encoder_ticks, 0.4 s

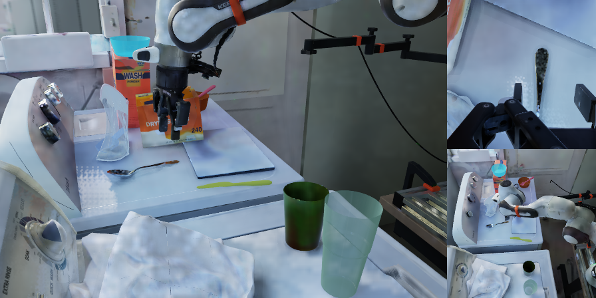R joints -32 45 -7 -68 10 118 -58, 633 -451 86, 10 -1 -99, -29 96 -4, 55. Camera 817 486 445, -30 -87 -39, -94 33 0
1688,2555,1967,1271,2160,3390,1386,55

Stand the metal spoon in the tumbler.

1674,2565,1979,1290,2184,3366,1361,55
